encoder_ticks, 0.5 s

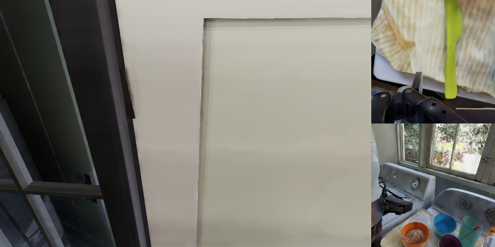R joints -45 -24 9 -167 5 142 118, 261 -207 94, -1 -1 -100, 34 -94 1, 88. Camera -187 -1413 1011, -18 86 -48, 98 21 0
1531,1773,2148,152,2099,3667,3396,88

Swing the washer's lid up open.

1540,1770,2142,162,2111,3655,3392,88
